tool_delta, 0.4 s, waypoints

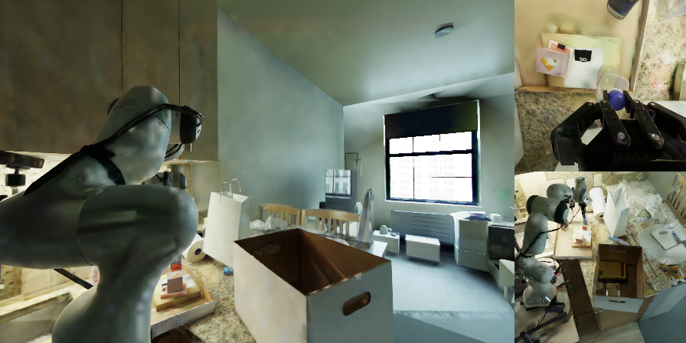R -388 303 962, 0 100 0, -60 0 80, 30. Camera 498, 0 -1 100, 100 1 0

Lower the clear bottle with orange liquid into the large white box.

R500500484500500500470
